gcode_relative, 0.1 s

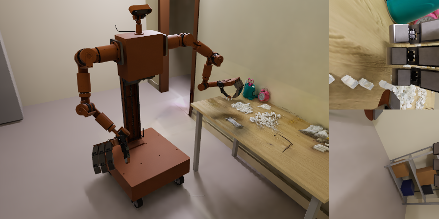R 505 -447 17, 58 15 -80, -16 99 7, 114, tips -129 -30 147, -226 -162 111, -205 -196 107, -176 -221 95. L 325 723 42, 28 -8 -96, 48 87 7, 13, tips -136 68 120, -117 89 117, -85 106 115, -62 131 103. Base. Camera 1584 -914 987, -71 52 -47, 59 81 0

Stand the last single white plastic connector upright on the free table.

T2 G91 G1 X-0.5 Y-0.9 Z-1.9 A0.0 B0.1 C0.1 S11.8
